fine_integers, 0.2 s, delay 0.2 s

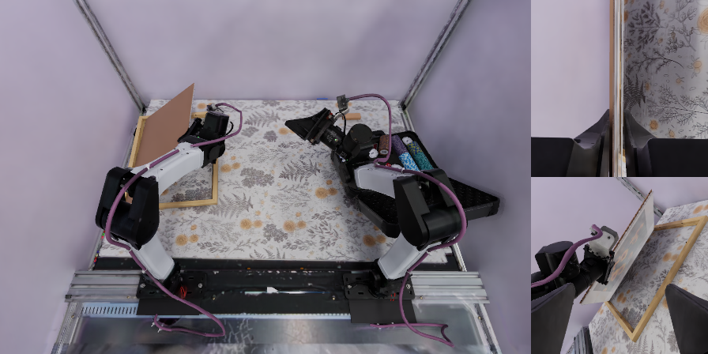R 413 -61 256, 64 75 17, 55 -29 -78, 88. L 427 296 169, 68 61 -40, 4 -58 -81, 10. Camera -121 11 854, 51 2 -86, 0 -100 -2
41297,-6109,25624,-15001,305,-11168,8755,42672,29595,16909,-20537,3791,-8370,1033

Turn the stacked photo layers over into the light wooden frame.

41296,-6109,25639,-14992,315,-11161,8800,42339,27818,10938,-18283,4491,-6930,0
